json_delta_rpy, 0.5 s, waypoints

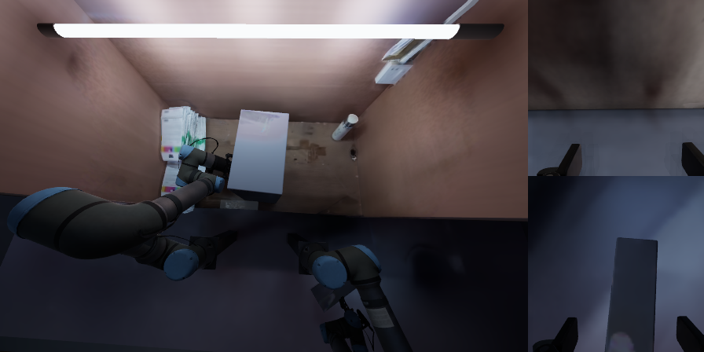R -367 -631 -374, 28 -28 -92, -76 -64 -3, 87. L 459 118 59, -5 -73 -68, 100 -7 0, 87. Camera 214 -48 895, 25 3 -97, 4 -100 -2

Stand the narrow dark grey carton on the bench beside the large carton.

{"right": {"position": {"x": -24.8, "y": -1.6, "z": -129.7}, "rotation": {"roll": -2.9, "pitch": 0.0, "yaw": -5.5}}, "left": {"position": {"x": -0.1, "y": -0.2, "z": -0.2}, "rotation": {"roll": 0.0, "pitch": 0.0, "yaw": 0.1}, "grip": 1.00}}
